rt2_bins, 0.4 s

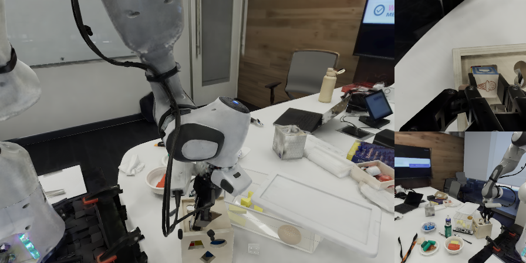R 368 -121 149, -20 15 -97, 48 88 4, 29. Camera 136 -520 645, 46 77 -44, 86 -52 -1

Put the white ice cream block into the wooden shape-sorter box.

0 128 127 128 128 129 128 127
